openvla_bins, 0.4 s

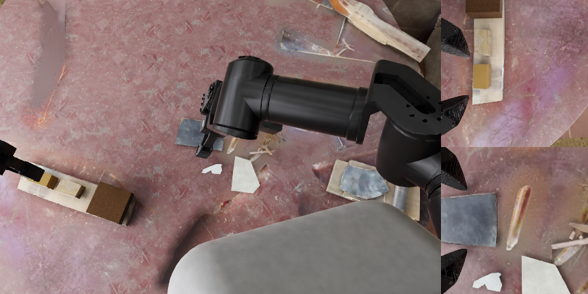R -47 -31 909, -28 25 93, -16 94 -30, 86. L -416 52 761, 0 31 95, -95 -30 10, 58. Camera 854, 0 -31 -95

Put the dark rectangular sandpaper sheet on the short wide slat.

129 127 125 128 128 128 204 128 128 128 128 128 128 162
